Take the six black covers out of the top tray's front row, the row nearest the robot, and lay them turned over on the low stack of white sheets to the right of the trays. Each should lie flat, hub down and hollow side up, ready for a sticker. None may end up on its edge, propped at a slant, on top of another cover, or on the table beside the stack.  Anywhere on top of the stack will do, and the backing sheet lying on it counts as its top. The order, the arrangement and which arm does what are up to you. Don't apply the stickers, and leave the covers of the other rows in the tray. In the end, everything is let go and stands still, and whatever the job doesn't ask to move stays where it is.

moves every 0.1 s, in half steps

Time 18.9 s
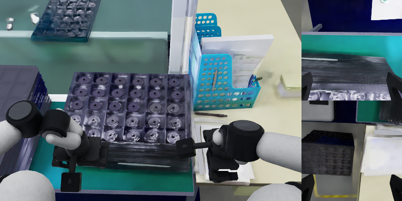C551 R540676342497600505499495600089e597592285 L456679342503600501400503504089e392622284

R504498501500502510466 L509498509500492500460
R506500503501504520466 L518496517500484498460
R521500507501508536479 L533490535500472498460e512502526
R522502501499508548500e511456441 L541488547500464498472e517502535
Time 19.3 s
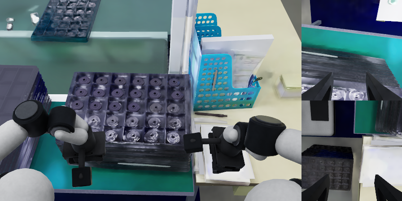C551 R540675343481598505500495600053e599589279 L459679345503600501400503492039e394624286

R541502508500514557500e504456444 L553478563505454497489
R543496513501516563500 L563478568505448497500
R541490524502516565500 L576488558501448494500e545536549
R536500518498516568500 L578488556501450494500e546512558
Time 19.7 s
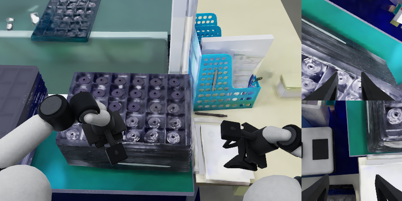C551 R547672347441580510511496599054e600583270 L470677358504600503410504457027e401631294

R530500519498514568500 L576484560505450495500
R525500522500514569500 L578484558505448495500
R518500525499512571500 L586494545501448494500e561494566
R514500526499512571500 L584494545501448496500e568484569
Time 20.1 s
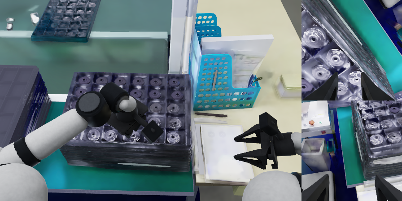C551 R555670353409537518521505598054e602596275 L486677370504600505437506423027e414632307

R510500528499512571500 L586492549505450497500
R510500530501512571500 L590496544505450495500
R507500531501512573500 L595508530501450494500
R505502533499512573500 L591512528501450496500e601484554
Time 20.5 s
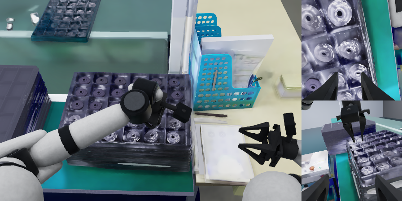C551 R559667360404489525524514596054e600615280 L502679379503600508471509405027e431632318

R502502529499510561500 L578514520503458496500e589482542
R501504522498508550500 L564516516505468497500
R502504516499506532500 L540518506502484498500
R500506510499506520500 L520520499500494500500
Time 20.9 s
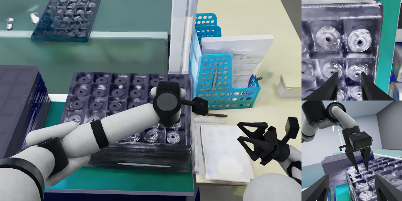C551 R559667364412461529522521595054e596629281 L512682382503599511490511401027e444631323

R499504504498504512500 L507512497e503488505
R502504502499502506500e497516491 L503512494e499488504
R500504500e499514492
R496508497 L497496504
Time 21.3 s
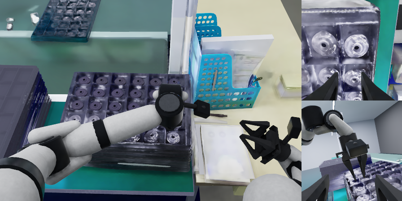C551 R560666365414459530523521595054e596631281 L513684381503600509490510401027e445630324

R494506497 L495498503
R496506497 L498500502
R498504500
R498504500
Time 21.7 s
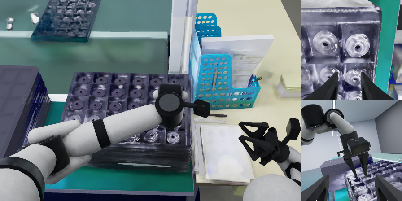C551 R560667364414458530523522595054e596631280 L513684381503599510490510401027e445630324

hold
hold
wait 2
L512516490
L525530480
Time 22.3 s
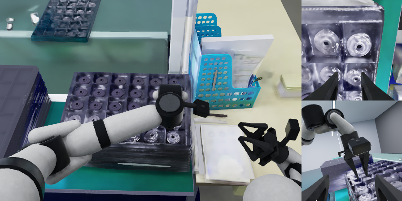C551 R560667364414458530523522595054e596632280 L513685381502599511491511401027e445630324

L528538476
L523540479e512504500
L509530491e506494503
L503518494
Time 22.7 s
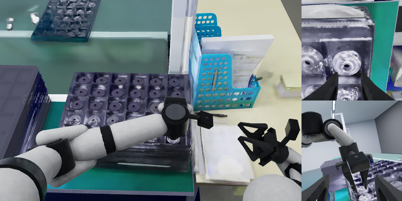C551 R560667364414458530523522595054e596632280 L516693377502600509491509401027e447631323

L506500501
L506500499
L507500497
L507500497
L507500497
L507500497
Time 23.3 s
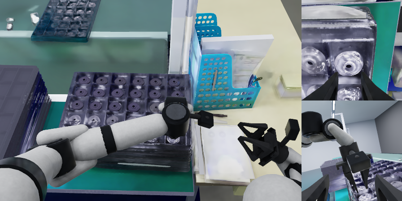C551 R560667364414458530523522595054e596632280 L516692378503599510491511401027e448631323

L504500499
hold
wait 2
L500504502
L500508502
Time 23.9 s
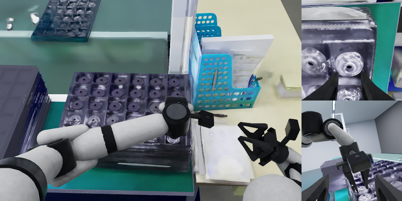C551 R560667364414458530523522595054e596632280 L516692378503599510491511401027e448631323

L501510504
L502510502
L502510500
L502512498e500492502
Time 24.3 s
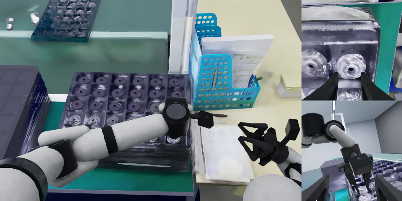C551 R560667364414458530523522595054e596632280 L517694379503599510491511401027e449632323

L502514498e499492504
L498508500
L500502502
L502504502
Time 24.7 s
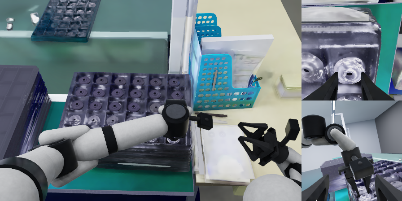C551 R560667364414458530523522595054e596632280 L516696378503599510492510401027e449632323

L502506500
L500508500
L500508498
L501512496
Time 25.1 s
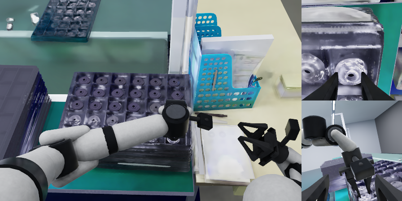C551 R560667364414458530523522595054e596632280 L516697379503599511491511401027e449632323

L501512496
L502512498
L502510498
L500500500
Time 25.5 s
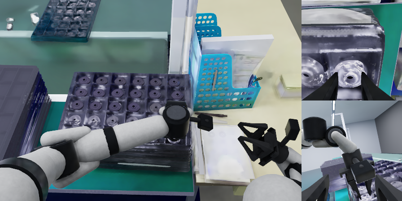C551 R560667364414458530523522595054e596632280 L517698379503599511491511401027e449632323

L500500500
hold
hold
hold
hold
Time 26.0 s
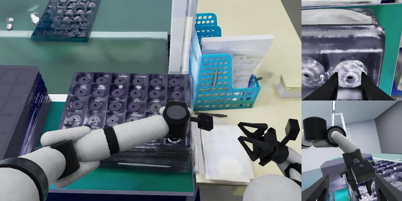C551 R560667364414458530523522595054e596632280 L517698379503599511491511401027e450632323

hold
L498504500
L498504500500500500483
L500502500500500500483
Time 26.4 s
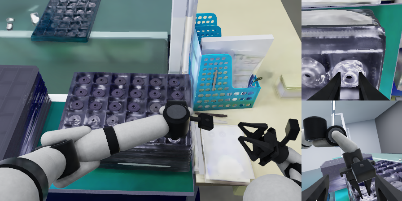C551 R560667364414458530523522595054e596632280 L517697379503599511491511401018e450632323

L498504498500500500490
L496504499
L498504500
L498504498
R492500501 L498490498497502491505
R483502504 L500474498496502483500
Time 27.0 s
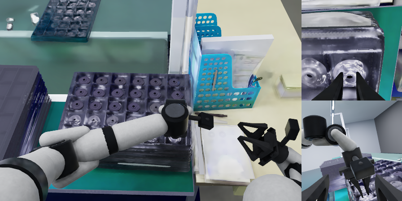C551 R559668365414459531523522595054e596632280 L518696380507599510490511401015e448633322

R469502505 L496466497493502469500
R459500506e495518493 L499468496490504458500
R448502506e493522495 L491474495487504450500
R446506508 L491478491485506441500
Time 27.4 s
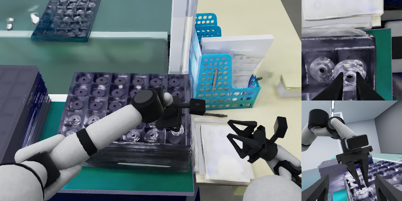C551 R553667366414459531524521595054e595634280 L519688380534594503489507401015e438638318

R444508508 L492478489485506439500
R440504507 L492480487485506441500
R442498511 L496476485483506439500
R442496511 L494472487483506439500
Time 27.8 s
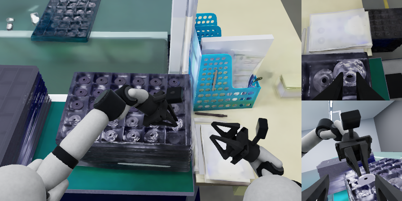C551 R540671368415459532523524594054e592638282 L518679379575565491486502401015e432651306

R441494513 L490474484483508439500
R441494513 L490476484483508439500
R444494512 L492474485485506439500
R448494512 L490474484485506441500e513522480
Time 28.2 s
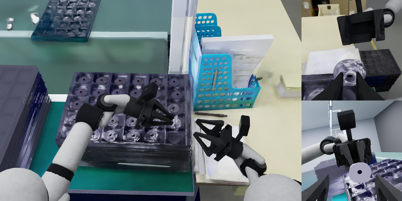C551 R529671370415459532523524594054e588641284 L515673377595526481480499402015e435659300

R458494510 L494480485487506454500e505510491
R467494507 L496486489491504466500
R479494505 L503488492495502477500
R485494504 L511494494496500485500
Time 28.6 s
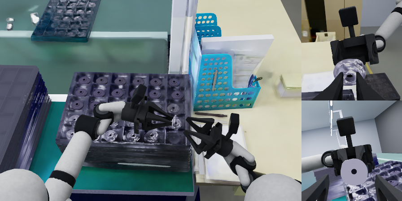C551 R524671372415458531523523595054e586643286 L514671375597504477477498403015e437661299

R492496501 L507498495499500494500e491494505
R496496499 Le485490506
hold
L497496506
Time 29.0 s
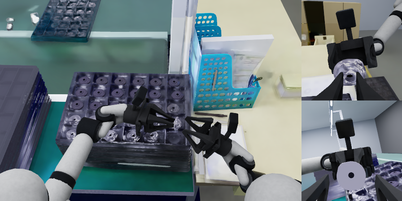C551 R523670372415458531523523595054e586643286 L516671374597501477477498403015e436660299

L499496504
L499498504
hold
hold
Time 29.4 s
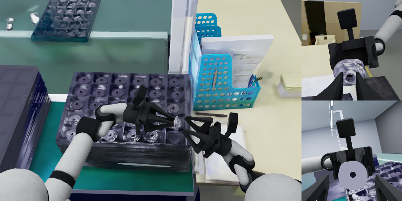C551 R523670372415458531523523595054e586643286 L516671374597501477477498403015e436660299

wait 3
R487502504
R472502510
R466502511
R470500510 Le485486508
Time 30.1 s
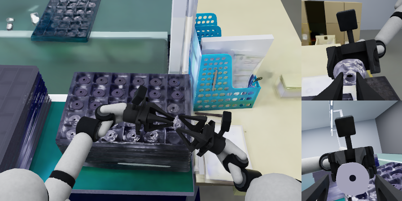C551 R518670373415458530523522595054e584644288 L515670374597501477477498403015e436660299

R483502506 Le480484511
R490502502
R496502501498500500480
R498502502498500500480
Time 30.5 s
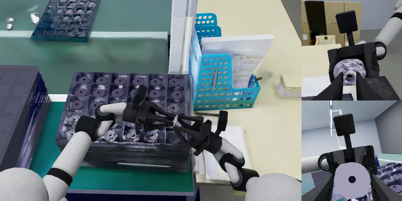C551 R516670374415458531523523595042e583645288 L515670375597501477477499403015e434658300

R498500500500500500490
hold
R498500500500500500496
R500502500500500500495
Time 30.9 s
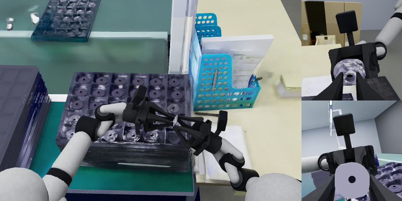C551 R516670374415458531523523595039e583645288 L515670375597501477477498403015e434658300

R500502500500500500505 L500500500500500500514
L500500500500500500508
hold
hold
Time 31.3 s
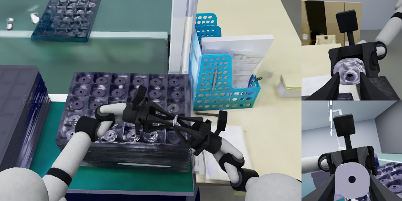C551 R516670374415458531523523595039e584644288 L515671375597501477478498403024e433658300

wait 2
R516502498497500493500 L490500502501500506500
R533502495496500487500 L481502505504498515500
R563510499493500469500 L472506508507496533500
R580512506488500456500 L472506508511496546500e439450513
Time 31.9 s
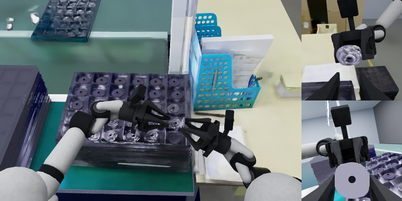C551 R524673373410472532526523594039e588637288 L512672375597516480480497402023e428654301

R596522523487500441500 L468508511516494557504e434436520
R600532533486500435500 L463514515516494565500
R592546544486500435500 L466516513516494567500
R588558550486502435500 L472518512516492565500
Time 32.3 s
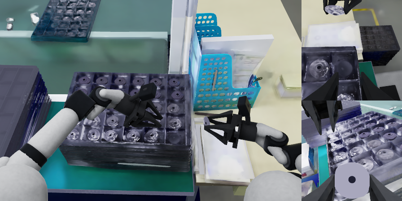C551 R542681380407518532535519592039e594622290 L506676377580559487485499401026e418641306

R571570549486502435500 L476520513519492564500
R555572551485500437500 L478522513516494565500
R538582544485498439500 L482520511516494565500
R530588541485500439500 L490516513519494562500
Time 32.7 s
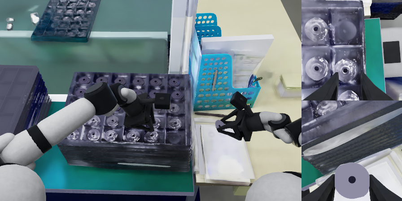C551 R554696388423557529542512590039e591619298 L500683378548588497489502401026e418630312

R518592531487500441500 L502514512520494558500
R510592526488498444500 L502516512518494557500
R502580516488498456500 L502520510514496545500
R496566512491500466500 L511522508509498532500
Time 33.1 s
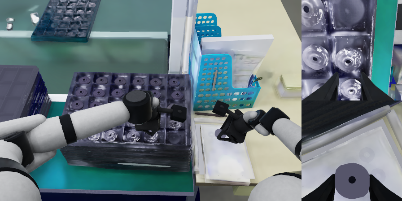C551 R559717392454586521545503589039e580622308 L499690380508599509490510401026e430621321

R495544507495500479500e471522518 L507522505504498515500
R495526503498500488500e485516508 L510518500
R500510502 L506508501
R501506496 L504504501
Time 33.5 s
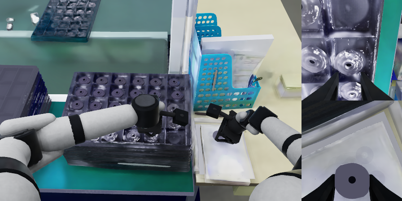C551 R558721394461590519545500589039e577624311 L498692380503599510490510401026e433621323

R500504498 L506500501
R502504498 L506500501
R500504498 L506500499
R500504498 L504500499
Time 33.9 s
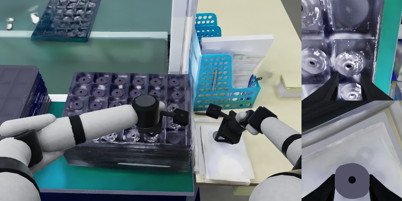C551 R558721394461590519545500589039e576624311 L499693380503599510491510401026e434622323

hold
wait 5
R502510498 L502514500
R502520498 L502526500
R500522498 L502532498
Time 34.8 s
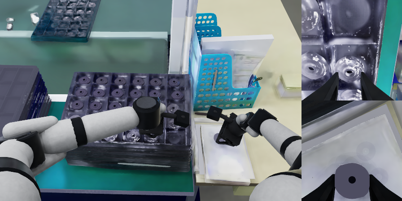C551 R560725393463591519546500589039e575626311 L500695380504599511491511401026e434623322

R494518499 L500530498
R493508503 L500520500
R495502503 L498512498
R495498503502498502514 L498506500500500500484
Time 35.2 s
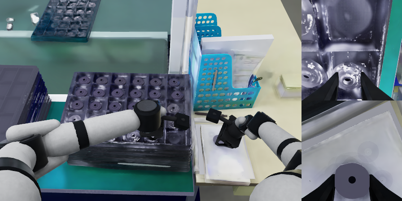C551 R559727393463591519546500589041e574627311 L500698380504599511491511401023e435625322

R495498503502500502512 L496506497500500502484
R498498502500500502507 L497508495498500502490
R498496502 L497508495498500502495
R498496502 L495508495498500502495
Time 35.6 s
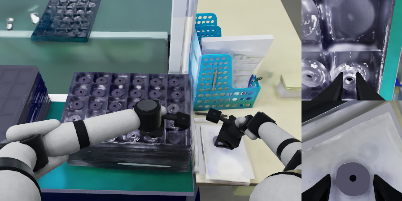C551 R559727393462591519546500589050e574627311 L500698381504599511491512401015e435625322

R498498502 L495508495498500502495
R498478502503500507500 L495492495497500493505
R498458502504500513500 L497474495494502485500
R504430499508500528500 L497462495490502470500
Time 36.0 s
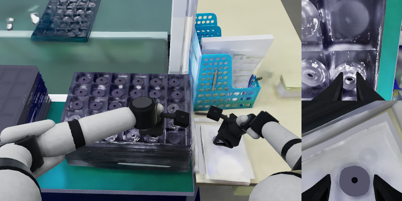C551 R558724393457588521546501589050e576626310 L501696380509599510490510401015e433625321

R507414493510500540500 L494458501490502460500
R506398485512500552505 L491466495487504450500
R503390480513502559505 L492470489485506441500
R492400460513502561500 L494470487483506439500
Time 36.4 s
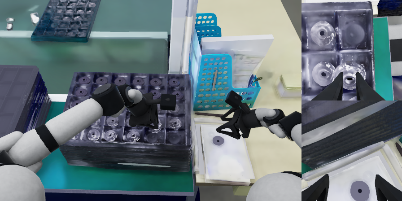C551 R555699392425560529542510590054e588622300 L503684381550586500489506401015e421632313

R485404449513500563500 L500468486483506441500
R475414438513500563500 L511468481483508441500
R468420432513500561500 L515466482483508439500
R448436427511500562500 L519472483481508438500
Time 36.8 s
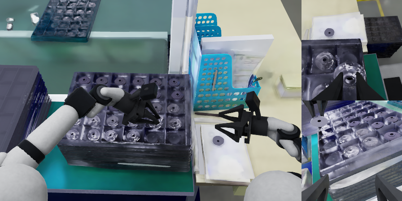C551 R549681382408522533537516592054e595621290 L504676379579561490486503401015e417640306

R434446429511500562500 L527474482481508438500
R419464445511500560500 L539476482483508439500e550566479
R407478460509498560500 L539478484487508441500e557560482
R414486483509498550500 L537486485489506452500
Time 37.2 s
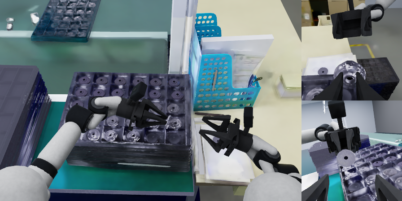C551 R532671371409475532527522594054e593633285 L511672376596517480480499402015e426652302

R420490496508498540500 L532490489490504462500
R452492507506500525500e464558501 L519490497493502477500
R474496508502502516500e474538498 L512492498498502486500
R490500502499500506500 L504492499501502492500
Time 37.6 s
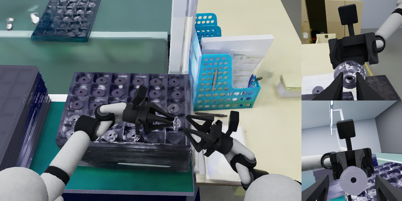C551 R523669372414458530523521595054e587643285 L515671375598502478478498402015e432657301

R494504497 L500494500e495492505
R498506498 L498496500e491492505
R498504498
R500504498 L495496503
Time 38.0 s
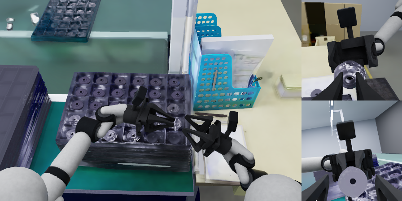C551 R522669372414458530523522595054e586644285 L516671374597500477477498403015e432656301

R500504498 L495496503
R498504498 L498498502
hold
hold
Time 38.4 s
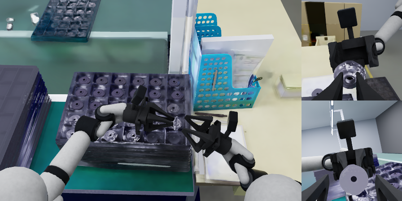C551 R522669372414458530523522595054e586644285 L515670375597500477477498403015e432656301

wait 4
R485504504
R470510510
R464504511
R466500509
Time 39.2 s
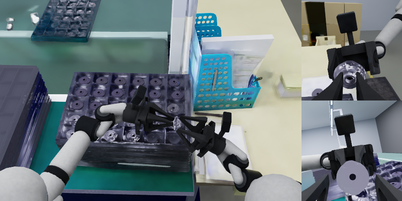C551 R518671373414458530523523595054e584646286 L515670375597500477477498403015e432656302

R479500507 Le491490507
R485498506 Le489488508
R491496503502502500480
R496496501502500500480 L497498504
